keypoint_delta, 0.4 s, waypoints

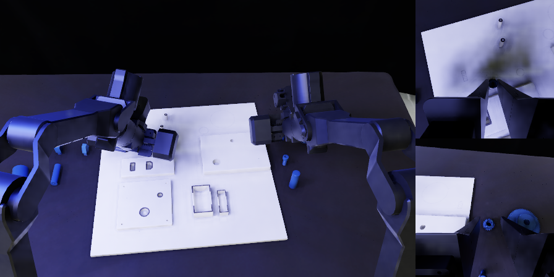R 176 662 602, -10 72 68, 99 0 14, 31. L -148 676 556, 12 87 48, 97 0 -24, 10. Camera 713, 0 76 65, 100 0 0

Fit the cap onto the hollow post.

R499523501504500502495499501 L501500500513501495485501502
